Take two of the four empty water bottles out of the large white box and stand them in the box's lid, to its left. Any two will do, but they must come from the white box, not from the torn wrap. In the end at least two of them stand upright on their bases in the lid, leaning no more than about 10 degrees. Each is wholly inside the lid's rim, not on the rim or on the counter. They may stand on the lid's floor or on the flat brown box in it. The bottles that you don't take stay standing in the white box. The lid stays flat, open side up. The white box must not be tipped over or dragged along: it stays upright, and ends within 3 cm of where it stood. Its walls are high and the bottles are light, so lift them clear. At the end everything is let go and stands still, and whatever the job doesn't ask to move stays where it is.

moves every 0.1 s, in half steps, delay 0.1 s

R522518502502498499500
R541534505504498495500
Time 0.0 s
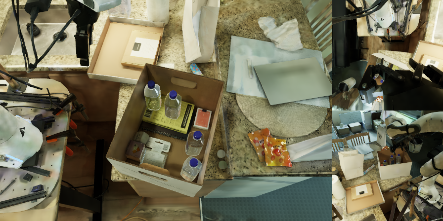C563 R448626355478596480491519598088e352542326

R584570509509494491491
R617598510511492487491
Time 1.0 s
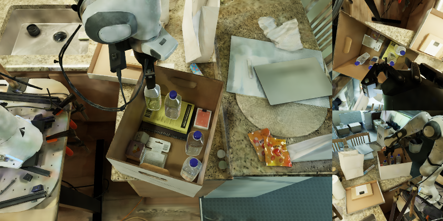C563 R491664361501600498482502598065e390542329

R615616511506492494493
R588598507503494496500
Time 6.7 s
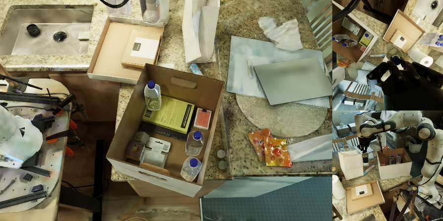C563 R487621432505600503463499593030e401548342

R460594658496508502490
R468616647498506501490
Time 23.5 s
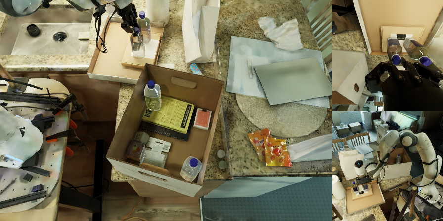C563 R470696450529595495518500598044e418567362

R497472495500500500508
R495450496
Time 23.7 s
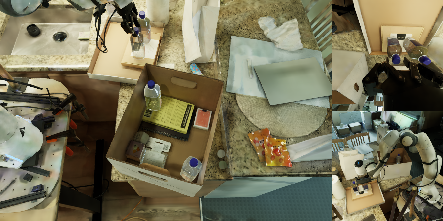C563 R470696450530595495518500598058e417567362

R494404494
R493364490
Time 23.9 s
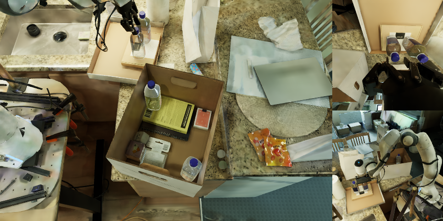C563 R471692451531595496518498598057e416565361

R491366484495500503500
R491384480493498504500
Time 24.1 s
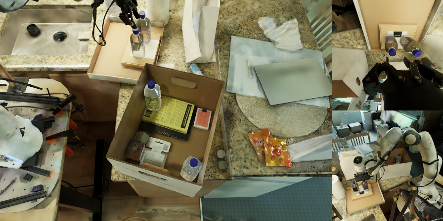C563 R471683452531595497518497598057e413561358

R488434477493498504500
R487476480492498507500
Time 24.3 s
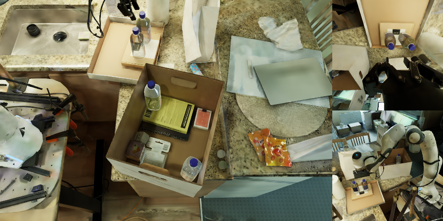C563 R472673452532595497518497598057e410557356

R488502482493498508500
R490510485494498510500
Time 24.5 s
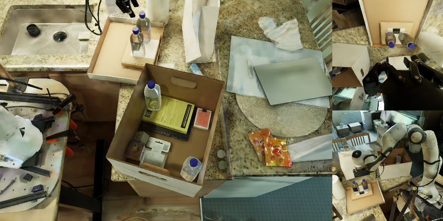C563 R471670451533594496518497598057e408556355

R492508489496498509500
R491506491495498507500
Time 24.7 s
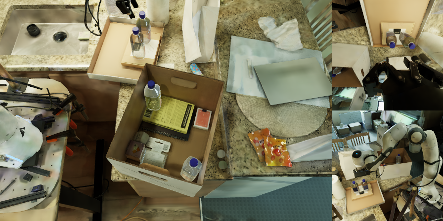C563 R471671450532595496518498598057e408556355

R493504495497500506500
R495502498
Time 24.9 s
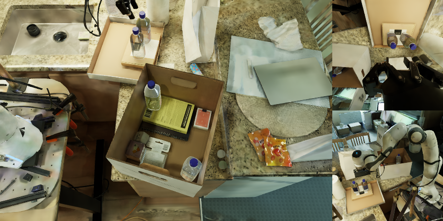C563 R470671449531595495518499598057e408556354

hold
hold
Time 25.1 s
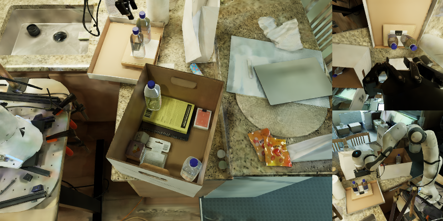C563 R470671449529595494518500598057e408556354

R504500503
R504500503
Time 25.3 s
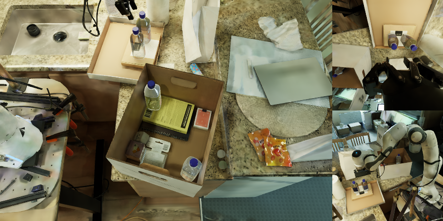C563 R470671449529595494518500598057e408556354

R502500504
R503500505
R503500505
R502502504
R502502504
R499504503
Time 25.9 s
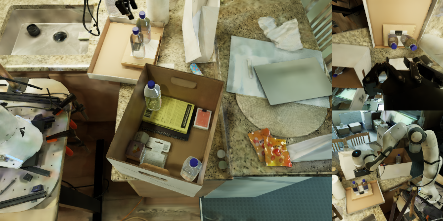C563 R470671449529595494518500598057e408556354

hold
hold
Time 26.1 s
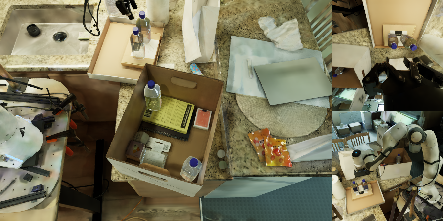C563 R470671449529596494518500598057e409556354

hold
hold
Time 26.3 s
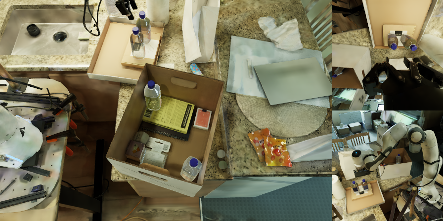C563 R470671449529596494518500598057e409556355

hold
hold
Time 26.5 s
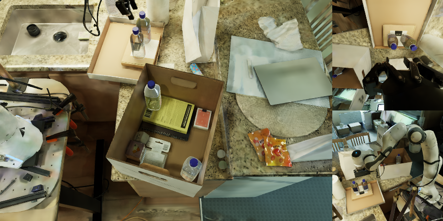C563 R470671449529596494518500598057e409556355

hold
hold
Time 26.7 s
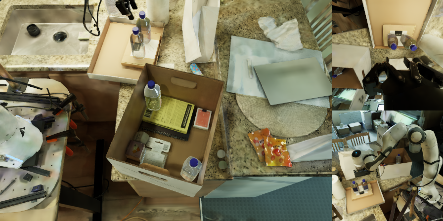C563 R470671449529596494518500598057e409556355

hold
hold
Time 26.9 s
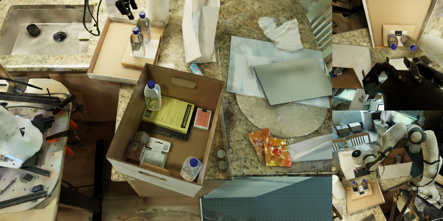C563 R470671449529596494518500598057e409556355

hold
hold
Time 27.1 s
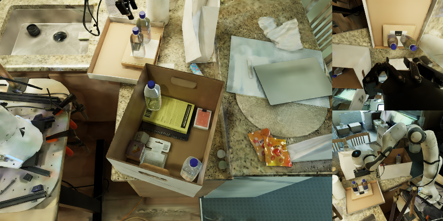C563 R470671449529596494518500598057e409556355

hold
hold
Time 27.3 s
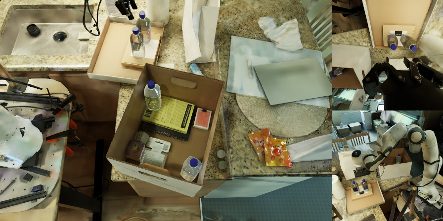C563 R470671449529596494518500598057e409556355

done
